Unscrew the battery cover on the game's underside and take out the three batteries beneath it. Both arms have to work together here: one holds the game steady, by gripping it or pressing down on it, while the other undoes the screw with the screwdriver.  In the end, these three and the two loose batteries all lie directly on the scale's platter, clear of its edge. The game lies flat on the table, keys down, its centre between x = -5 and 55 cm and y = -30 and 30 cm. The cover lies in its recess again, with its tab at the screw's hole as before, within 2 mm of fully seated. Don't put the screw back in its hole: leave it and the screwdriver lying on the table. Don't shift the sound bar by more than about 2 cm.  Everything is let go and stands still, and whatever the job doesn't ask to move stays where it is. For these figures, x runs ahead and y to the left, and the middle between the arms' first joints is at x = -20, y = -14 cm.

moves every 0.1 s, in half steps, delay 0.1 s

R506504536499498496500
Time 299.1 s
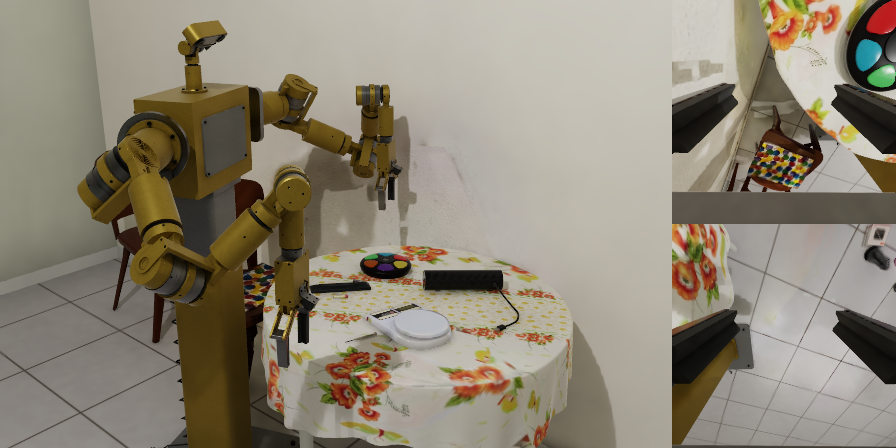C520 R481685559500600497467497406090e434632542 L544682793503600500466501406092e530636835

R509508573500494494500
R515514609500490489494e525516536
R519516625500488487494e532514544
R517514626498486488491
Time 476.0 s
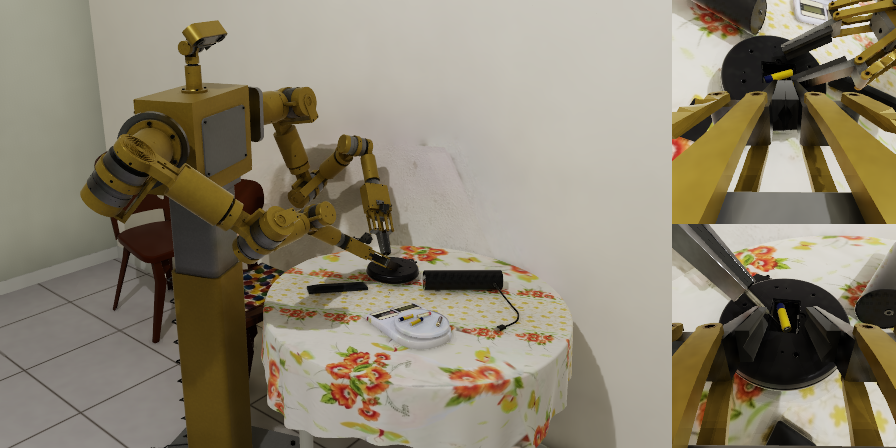C520 R543703728566555552562499422041e453643616 L540699739514569429412475459000e482672840

hold
hold
hold
R500502500500500500495 L500502500495498498500
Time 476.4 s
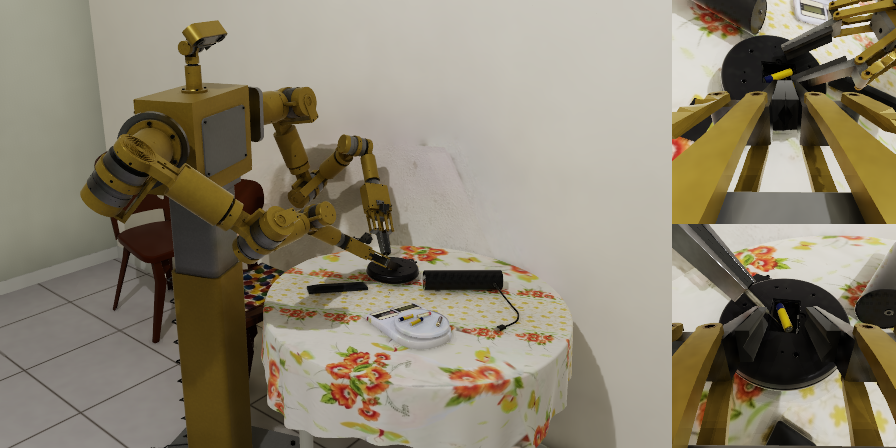C520 R543703728566555552562499422041e453643616 L540699739514569429412475459000e481672840

R500502500500500500495 L500504500490496495500
R498500501500500500495 L494508502488496496500
R500502500500500500493 L492510503488496496500
R499502498500500500495 L494508502489496498500
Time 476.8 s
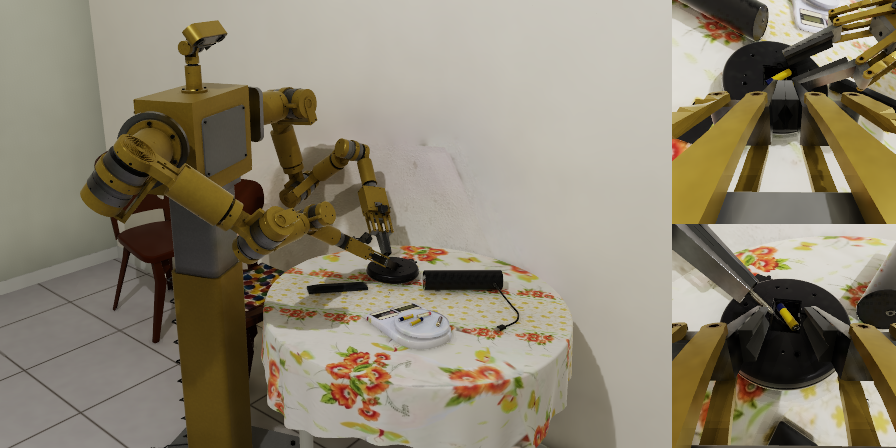C520 R542703728566554552562499422037e453643616 L540699739519563424412476459000e473673842

R499502498500500500492 L492506503489496498500
R500502500500500500493 L495504504490496497500
R500500500500500500494 L493506505490496497500
L494506502490498497500
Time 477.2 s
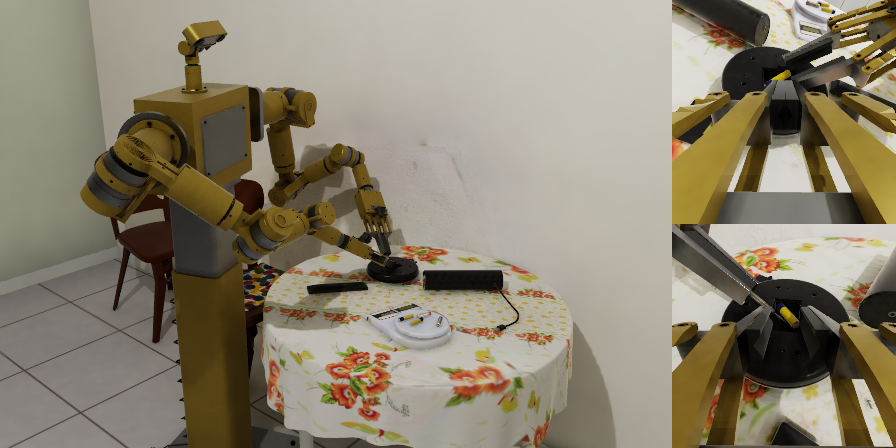C520 R542703729566554552563499422029e453643616 L540700740523556420412476458000e463674843

L492508503489498500500e462494513
L497504503494498500500
L498506505
hold
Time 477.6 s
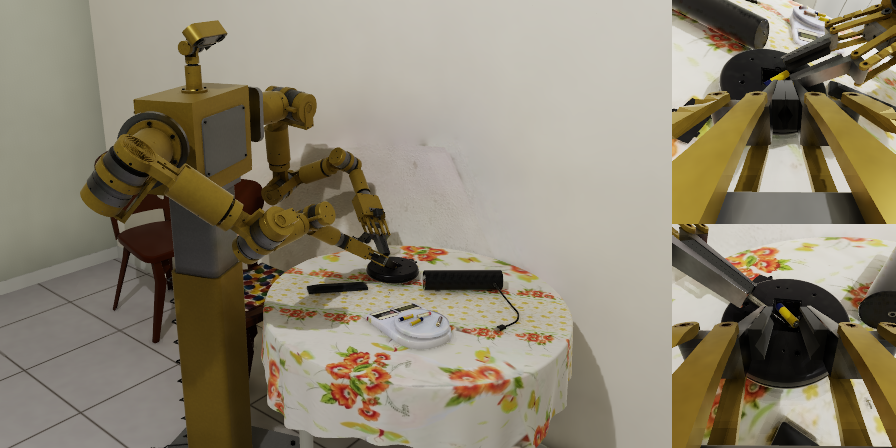C520 R542703729566554552563499422028e453643616 L539701740525551417412475459000e457673845

hold
hold
R500502500500500500506
R501502502500500500506
R501502502500500500513
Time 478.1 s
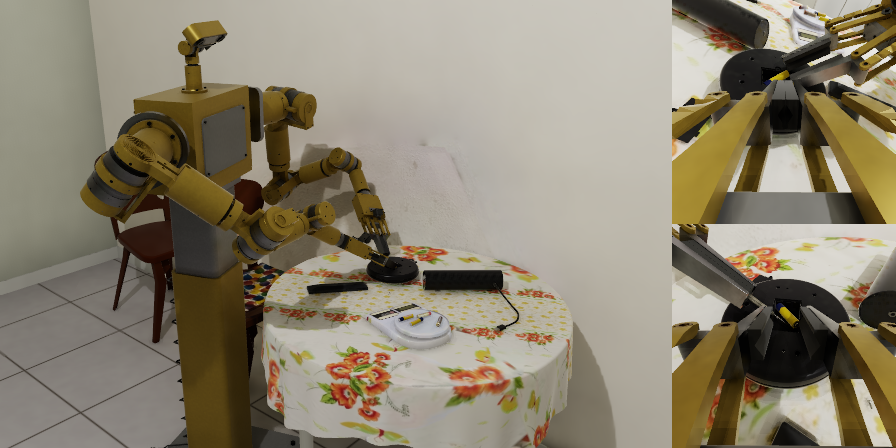C520 R542703729566554552563499422030e453643616 L539701740525551417412475459000e457673845

R503502501500500500511
R503502501500500500516
R503502501498500501511
R502500499498500501507 L500498500
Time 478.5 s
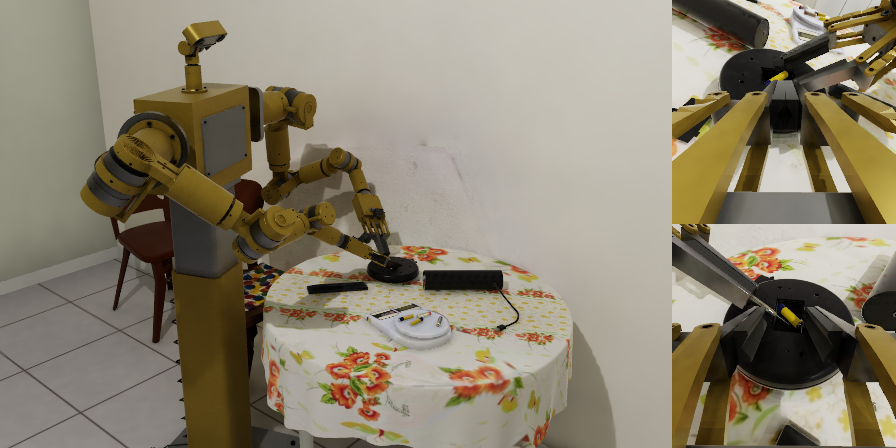C520 R542703730566554553563500422045e453643617 L539701740525551417412475459000e457673845

R502500499 L502496499
L504496499
L504496499e507494513
L504496499e507494513
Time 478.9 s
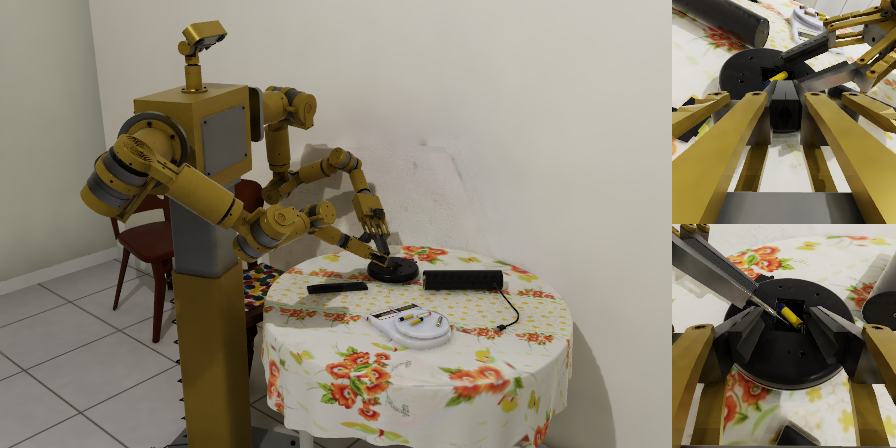C520 R542704730565555552563499422047e453642618 L540700740525551417413475458000e457673845

L503498501
hold
Re494508500
Re494508500
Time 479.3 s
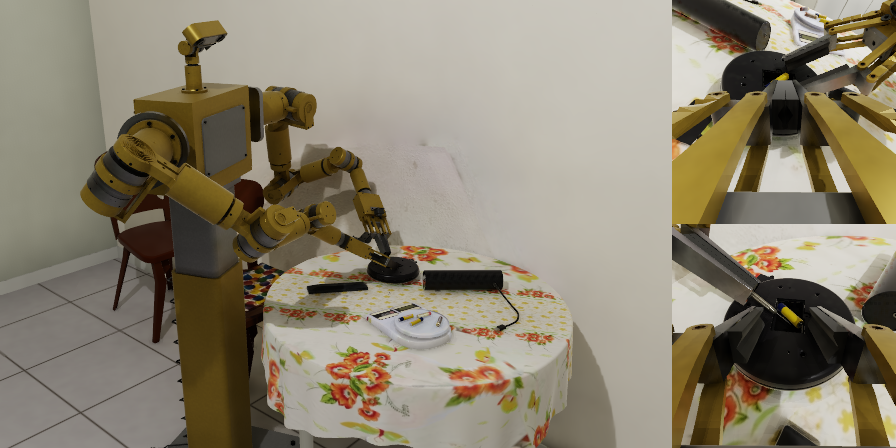C520 R542704730565555552563499422047e453642618 L540700740525551418413475458000e458673846

hold
hold
hold
R499492498
R499484498
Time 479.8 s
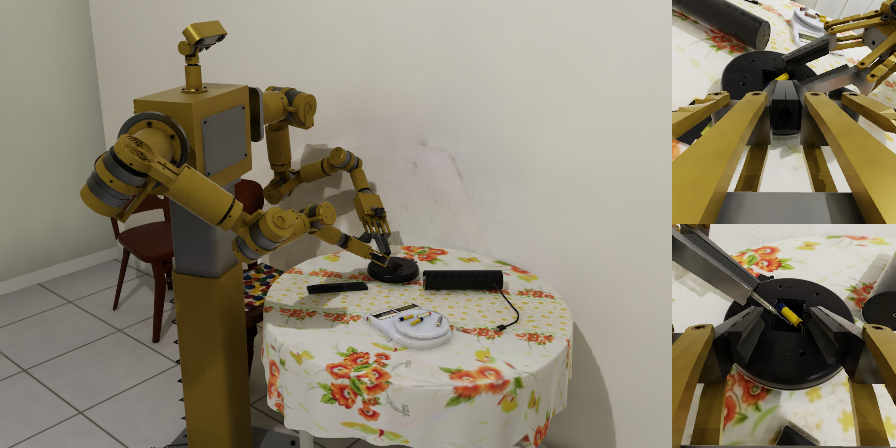C520 R542704729565555552563499422048e453643618 L540700740525551418413475458000e458673846

R499480496
R494478496
R495478491502494499500
R496480489502488499500
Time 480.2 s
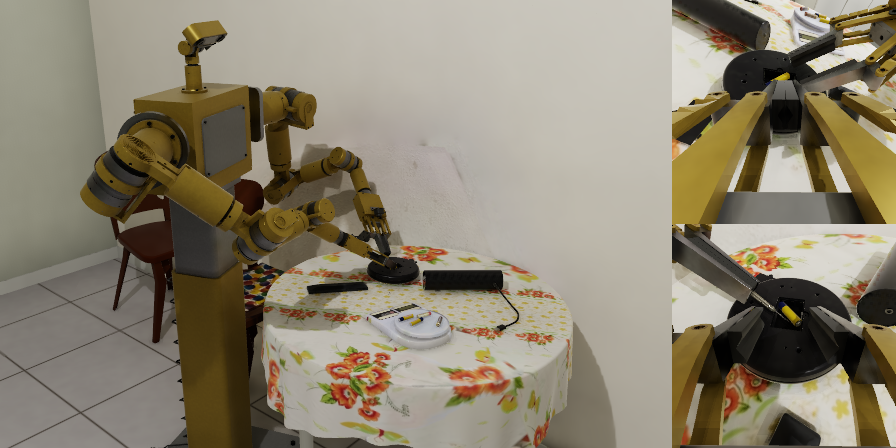C520 R540702728564556552563500422048e454642615 L540700740525551418413475458000e458673846

R508488480499478498500
R512492481499466498500
R523494470499464498495
R529492468499464498495
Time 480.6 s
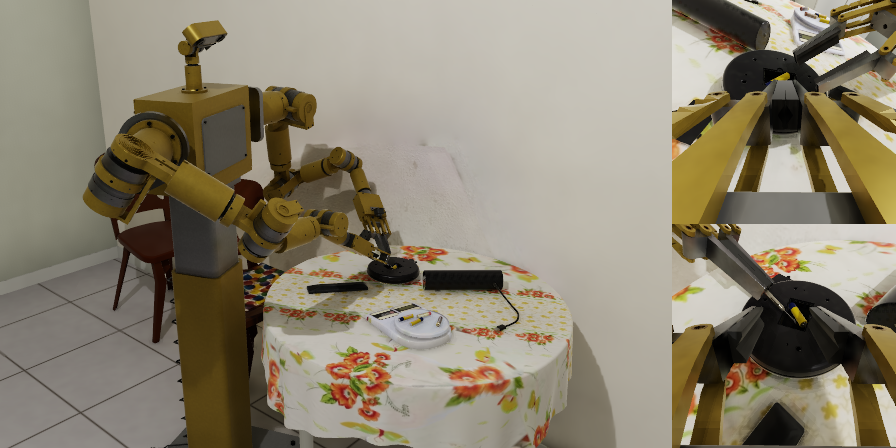C520 R539700727552556565578500437048e458637606 L540700740525551418413475458000e458673846

R525492474500464500495
R520490480504462501500e490518527
R513488489507476502500e493512524
R506488500507490502500
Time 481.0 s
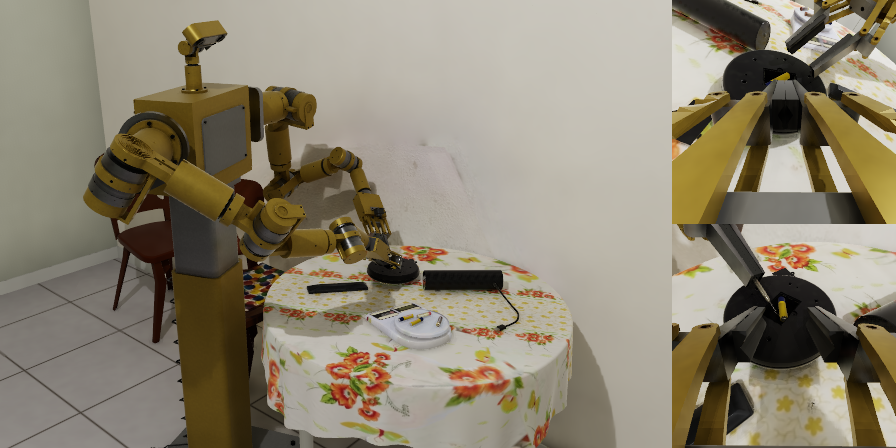C520 R543700721537557573590497456044e459636605 L540700740525551418413475458000e458673846

R503496501
R499496503
hold
R501496502
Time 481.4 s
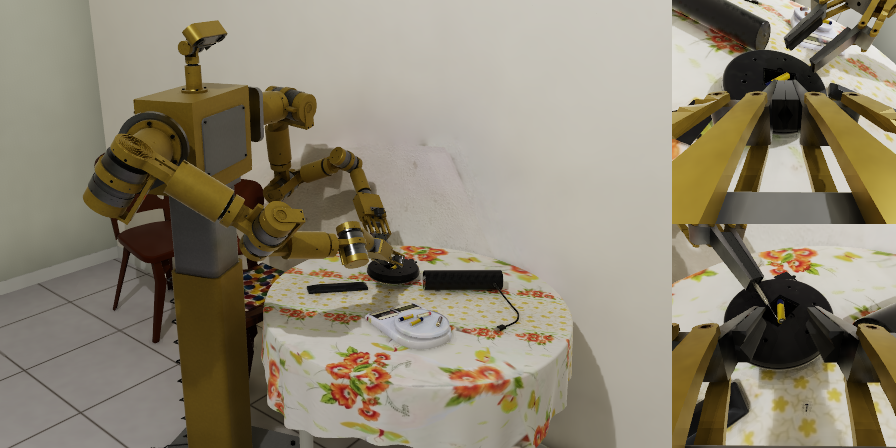C520 R543699721535556575591500458044e459637606 L540700740525551418413475458000e458673846

R501498502
L499502498497498497500
L499502496494494496500
L493506498493494498500
L493506498490494497500
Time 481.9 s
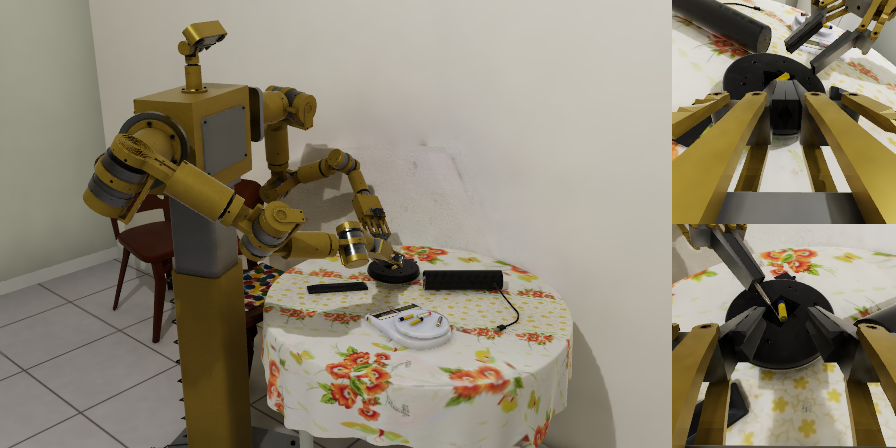C520 R543699721535556575591499458044e459637606 L540700739528548417413476457000e454673845

L496506499490494497500
L494508500491494499500
L496504501490496497500
L496502501490496495500
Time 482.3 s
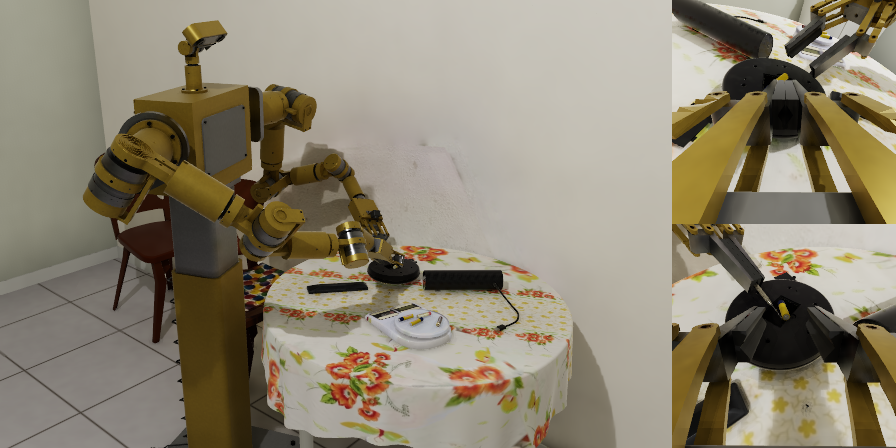C520 R543699721535556575591499458044e459637606 L540700739532541415414476456000e447672844

L499504503493498498500
L496506501e498494511
hold
hold
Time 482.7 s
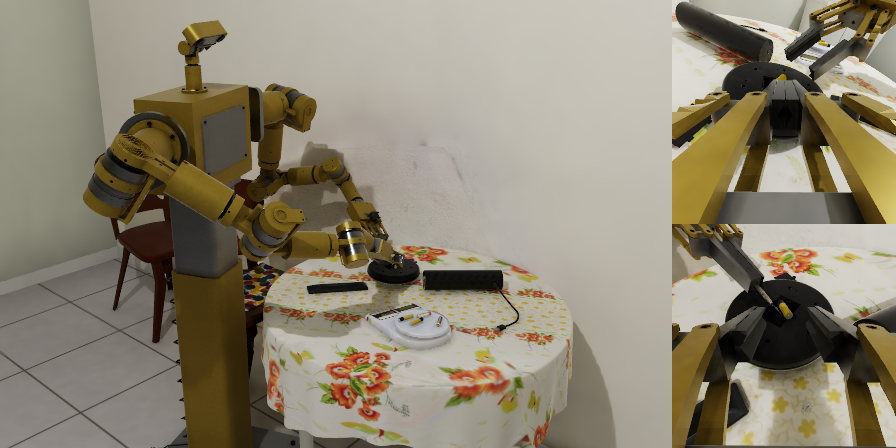C520 R543699721535556575591499458044e459637606 L540700739534537413414475456001e444671844

hold
hold
L498496505
L495492510
L494492513
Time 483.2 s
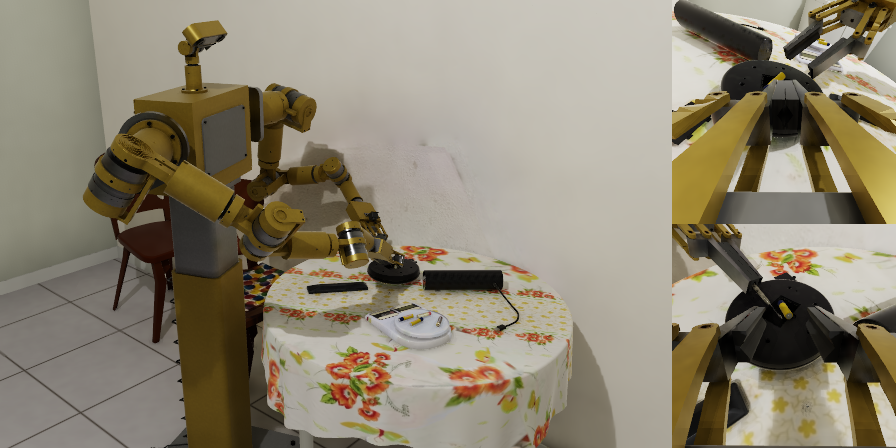C520 R543699721535556575591499458044e459637606 L539700739534537413414475456001e444671845

L492494513
L497486510509502507500
L502480506515504514500
L513466502519508510500
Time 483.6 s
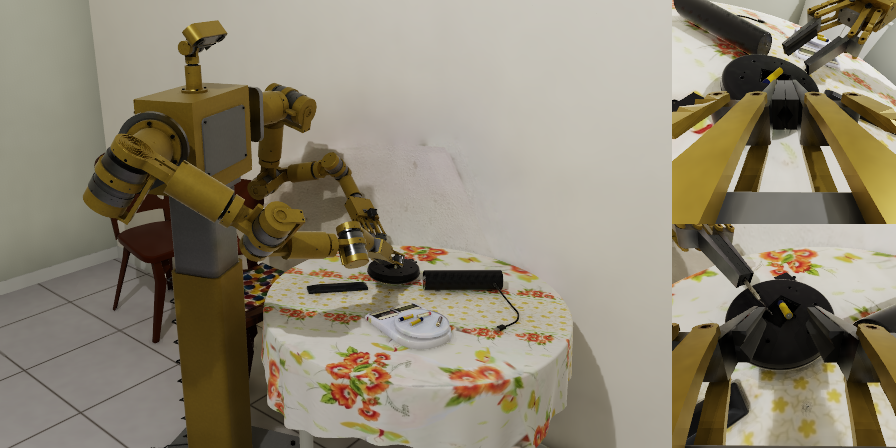C520 R543699721535556575591499458044e459637606 L537698742531542415415472455001e448669849

L515464501522510514500
L519460500527512512500e709388634
L518468509534514507500e718364612
L516484516549522500500e706404508
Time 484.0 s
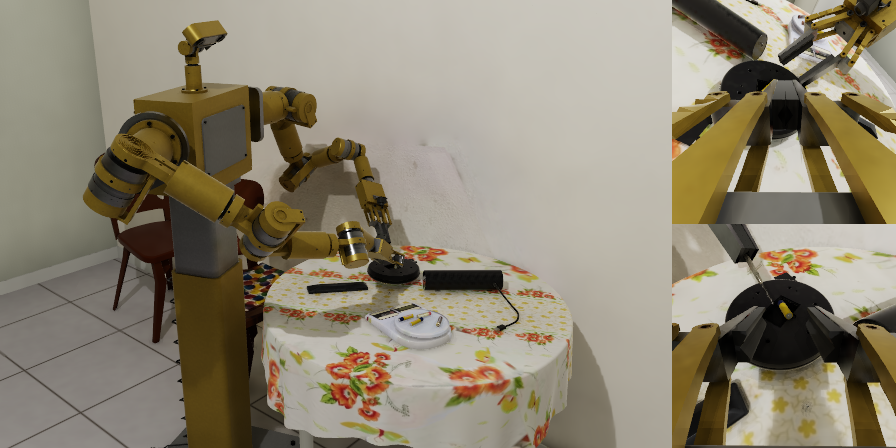C520 R543699721535556575591499458044e459637606 L539692741518557420416466457000e478660861

L534468499550526491500e696440424
L541452477546530486500
L544454476548532487500
L544450469545532488500
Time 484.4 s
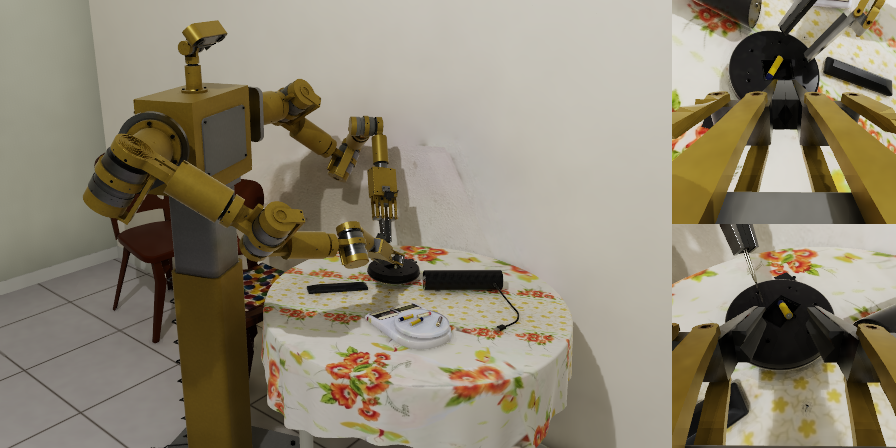C520 R543699721535556575591499458044e459637606 L541690743504584446408482465000e516643849

L538450463545534490500
L530458466548534492500
L526458465548534492500
L519466470540530494500
